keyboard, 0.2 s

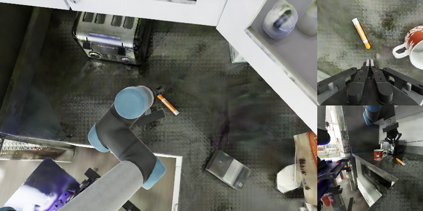R -32 785 256, 13 92 37, -92 25 -31, 1. Camera 930, 0 96 26, 100 0 0

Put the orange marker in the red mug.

> d5 f7 w6 k4 q3 l1 z40
